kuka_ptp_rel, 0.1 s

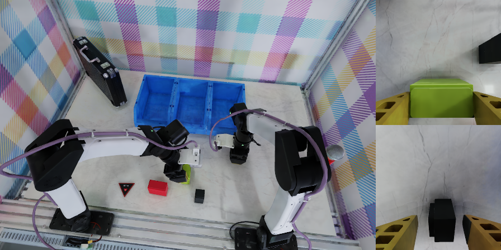R joints 17 105 66 -51 1 -69, 305 -213 30, 0 -1 -100, 100 -7 0, 48. L joints -50 98 59 -27 19 35, 204 -20 66, -1 -50 -87, -100 -1 2, 63. Camera -128 -44 833, 57 4 -82, 10 -99 2

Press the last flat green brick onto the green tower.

R: GRIP(47.1)
L: PTP_REL {A1 -0.08, A2 -0.03, A3 -0.02, A4 0.10, A5 -0.02, A6 -0.08}
L: GRIP(55.5)
